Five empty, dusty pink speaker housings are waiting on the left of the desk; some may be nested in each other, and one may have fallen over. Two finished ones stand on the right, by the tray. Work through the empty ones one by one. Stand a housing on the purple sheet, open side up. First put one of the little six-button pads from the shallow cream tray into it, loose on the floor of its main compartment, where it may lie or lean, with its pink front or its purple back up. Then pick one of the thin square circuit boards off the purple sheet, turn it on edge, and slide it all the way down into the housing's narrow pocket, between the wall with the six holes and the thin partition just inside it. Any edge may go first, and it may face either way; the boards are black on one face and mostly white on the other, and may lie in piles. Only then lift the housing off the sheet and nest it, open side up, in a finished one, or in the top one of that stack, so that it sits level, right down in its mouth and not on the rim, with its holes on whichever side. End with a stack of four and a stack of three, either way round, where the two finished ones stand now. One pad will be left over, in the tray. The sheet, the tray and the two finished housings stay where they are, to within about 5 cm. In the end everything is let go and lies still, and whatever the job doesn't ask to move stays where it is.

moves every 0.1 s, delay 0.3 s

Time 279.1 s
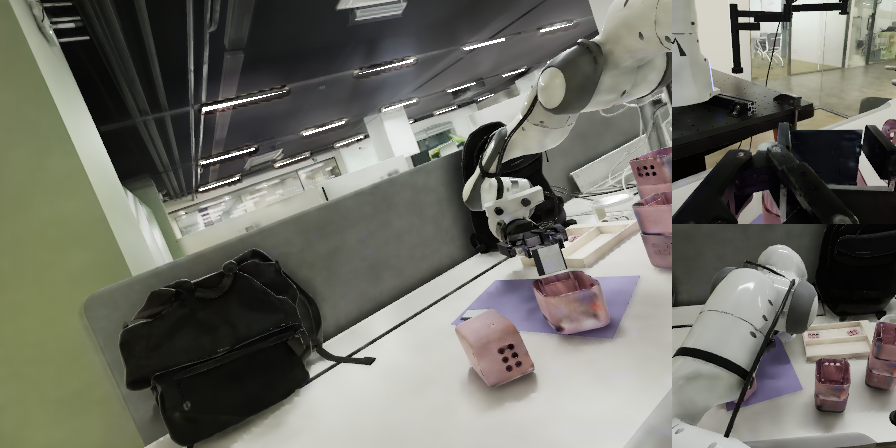C504 R592564418477500403403500523053e631493400

hold
hold
hold
hold
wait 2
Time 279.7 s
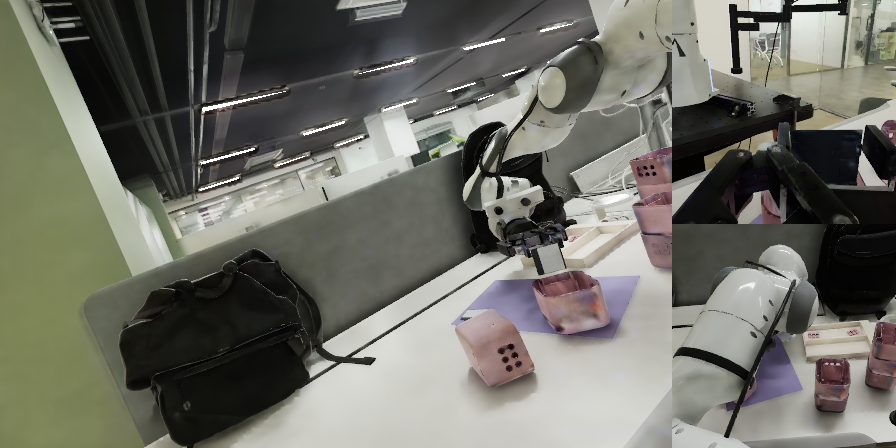C504 R592563418477500403403500523053e631493400

R500505500
R500510500
R500513501
R500515501
R500513504
R500511506
R501510509
R501509510
R501512508
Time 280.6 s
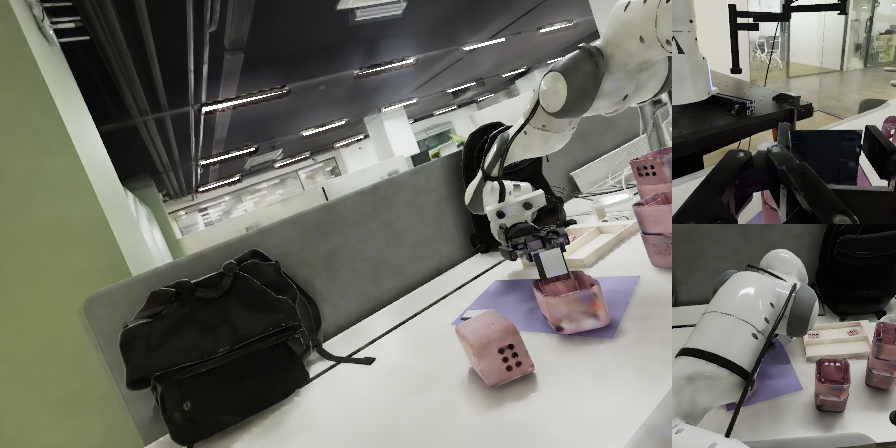C504 R592566418477499403403500523053e631496400

R500515505
R500517502
R500517500
R500516500
